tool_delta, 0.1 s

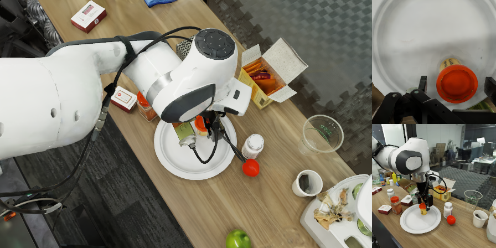R 49 783 323, 0 100 -1, -40 0 92, 73. Camera 833, 0 93 38, 100 0 0

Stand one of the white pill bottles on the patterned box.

R491486468499495499499
